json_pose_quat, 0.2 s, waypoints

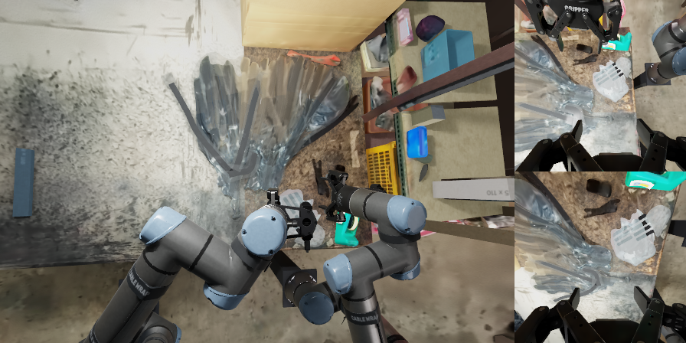R 441 -302 394, 16 24 -96, -99 1 -16, 87. L 379 -140 456, 0 -28 -96, -100 0 0, 87. Camera 450 22 1197, 7 -15 -99, -1 -99 15
{"right": {"position": [0.441, -0.302, 0.394], "rotation": [0.143, -0.701, 0.698, 0.031], "gripper": 0.087}, "left": {"position": [0.379, -0.140, 0.456], "rotation": [0.097, 0.701, -0.699, 0.100], "gripper": 0.087}}

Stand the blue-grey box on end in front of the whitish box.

{"right": {"position": [0.398, -0.227, 0.412], "rotation": [0.174, -0.690, 0.689, 0.141]}, "left": {"gripper": 0.088}}
